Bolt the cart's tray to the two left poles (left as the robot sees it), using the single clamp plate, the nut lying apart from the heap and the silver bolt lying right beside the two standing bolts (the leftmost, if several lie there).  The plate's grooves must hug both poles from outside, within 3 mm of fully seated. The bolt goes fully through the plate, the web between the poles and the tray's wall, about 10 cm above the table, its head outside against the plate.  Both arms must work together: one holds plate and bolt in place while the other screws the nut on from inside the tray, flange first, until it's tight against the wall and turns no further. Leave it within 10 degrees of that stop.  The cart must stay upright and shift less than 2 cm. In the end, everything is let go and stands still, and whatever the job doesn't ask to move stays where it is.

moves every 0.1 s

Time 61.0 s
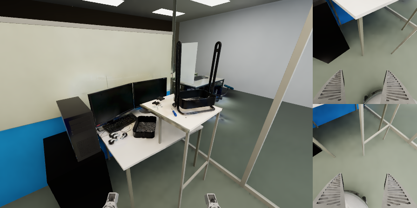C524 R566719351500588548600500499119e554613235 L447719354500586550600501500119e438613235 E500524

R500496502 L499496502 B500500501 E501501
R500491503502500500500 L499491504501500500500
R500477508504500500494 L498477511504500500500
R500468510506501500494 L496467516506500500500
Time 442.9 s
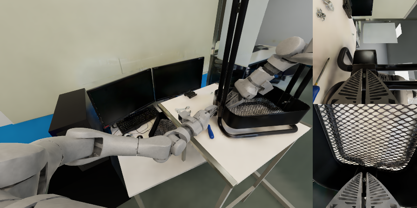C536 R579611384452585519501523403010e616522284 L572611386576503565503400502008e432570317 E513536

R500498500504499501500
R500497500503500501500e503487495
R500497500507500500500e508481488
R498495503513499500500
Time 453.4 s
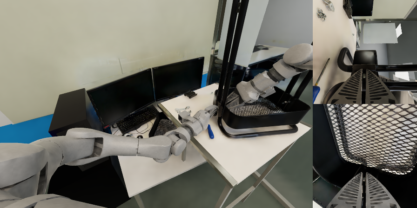C536 R579611384452582530501535406007e621518276 L572611386576504565503400503008e432570317 E513536

R496497504490500501500
R496497503491500500500
R496497503494500500500
R496497503496500501500
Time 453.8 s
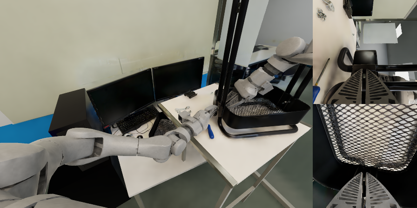C536 R579611384452586520502523403007e616521283 L572611386576504565503400503008e432570317 E513536

R496497503
R496497503
R496497503
R496497503
R496497503
R496497503
R496497503
R496497503
R496497503
R496497503
R497497502 L500500500
R497497501 L499500500
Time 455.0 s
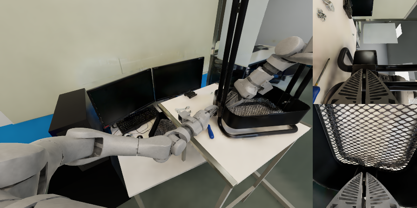C536 R578611384452586519501522402008e615522284 L572611386576504565503400503008e432570317 E513536

R498498501500500501505
R499498500500500501504
R499498499
R500498500502500501500e502490496
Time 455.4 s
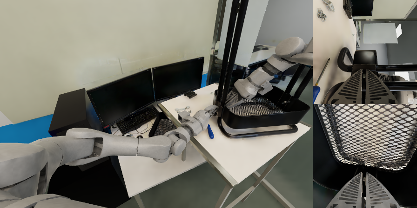C536 R579611384451585519501523403008e616522284 L571611386576504565503400503008e432570317 E513536

R501498500504500500500e504487494
R500495501504499500500
R500494502507500501500
R500496502512500501500
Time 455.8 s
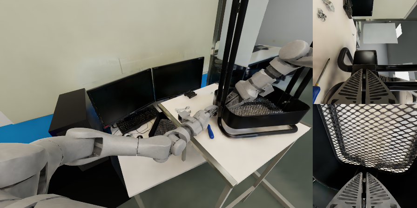C536 R579612384451583526501531405009e619518280 L571611386576504565503400503008e432570317 E513536

R501496501515500500500
R501495500515500501500
R500493501516500501500
R501494501516500501500
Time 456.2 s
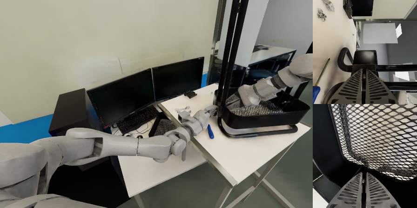C536 R579612384451576544501551414009e625515269 L571611386576504565503400503008e432570317 E513536

R500494502515500501500
R500495502514500501500
R500496501512500501500
R500496501510501501500e509514481
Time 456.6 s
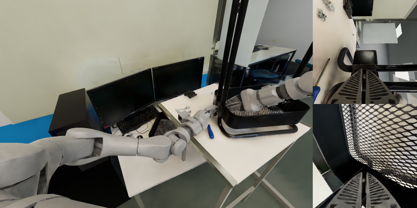C536 R578611384451566557502566425010e629517261 L571611386576504565503400503008e432570317 E513536

R500496501506501500500e507514485
R500498501504501501500
hold
hold
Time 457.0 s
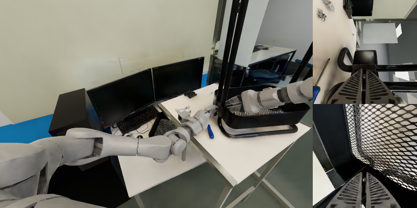C536 R578611385451563560501569428010e631520257 L571611386576504565503400503008e432570317 E513536

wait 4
R499499500
R498499499 L501499500
R497499499 L502500500
R497499499
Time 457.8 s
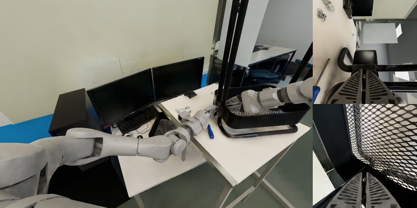C536 R578611385451563561500570428010e631520257 L571611386576504565503400502008e432570317 E513536

R497499499
R497499499500499500496
R497499499
R498499499
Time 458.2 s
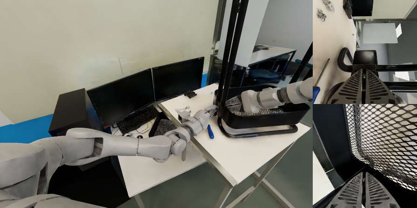C536 R578611384451563560501570428007e631520257 L572611386576504565503400502008e432570317 E513536

R498499499
R498498499
R497498500498500500506
R497498500497500500500
R497497500494499500500
R497496501491499500500
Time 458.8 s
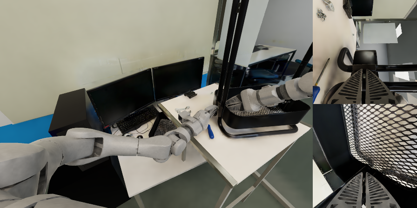C536 R579611384452567556501564423007e630519260 L572611386576504565503400502008e432570317 E513536

R496496501490499500500
R496497502489500501500e493499517
R496497502489500501500e492501519
R496497502489500501500
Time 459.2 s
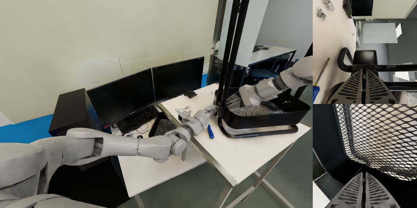C536 R579611384452576544501551414007e627518267 L572611386576503565503400502008e432570317 E513536

R496497502489500500500
R496497503488500500500
R496496503488500501500
R495497503489499501500
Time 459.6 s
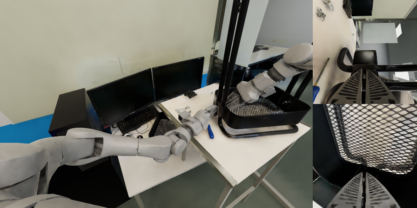C536 R579611384452583530501534406007e621519276 L572611386576503565503400502008e432570317 E513536

R495497503490500500500
R495497503492500500500
R495497503494500501500
R495498503496500501500
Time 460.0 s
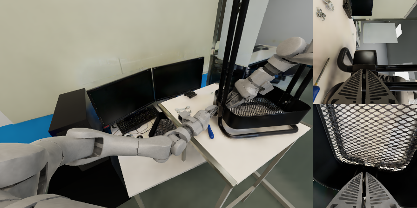C536 R579611384452586520502523403007e616522283 L572611386576503565503400502008e432570317 E513536

R495497503
R495497504
R496497503
R496497503
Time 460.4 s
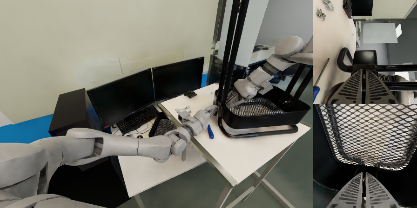C536 R579611384453586518502522402007e615522284 L572611386576503565503400502008e432570317 E513536

R496497503
R496497503
R496497503
R496497503
R496497503
R496497503
R496497502 L500500500
R497497501 L499500500
R497497500500500502514 L498500501
R498497500500500501505
R499498500e500493500 L499500502
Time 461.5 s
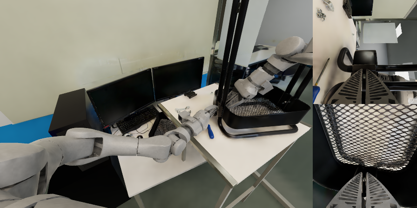C536 R579611384452586519501522402009e616523284 L572611386576504565503400502008e432570317 E513536

R499498500502500501500 L499500502
R500496501504500500500 L499500502
R500496501503500500500 L499500502
R500497500507500501500 L499500502
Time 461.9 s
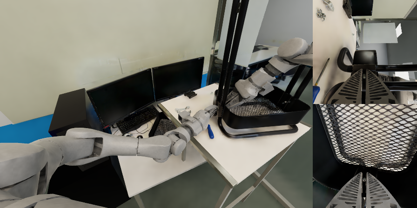C536 R579611384452585523501527404009e618520281 L572611386576503565503400502008e432570317 E513536

R500498500512500501500 L499500502
R500497500515500501500 L499500502
R500495500515500501500e516487473
R500495500515500501500e515492473
